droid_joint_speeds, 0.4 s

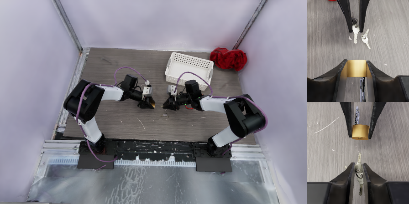R joints 26 88 33 14 -53 -34, 235 -47 82, 4 92 -39, 100 -5 -2, 15. L joints -28 100 44 6 61 44, 243 18 75, -14 -92 -36, -99 14 3, 30. Camera -192 26 909, 48 -1 -88, 2 -100 2

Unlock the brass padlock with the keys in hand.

[-0.22, 0.16, 0.65, -0.82, 0.09, -0.29, 0.91, 0.40, -0.09, -0.05, -0.34, 0.08, 0.33, 1.00]
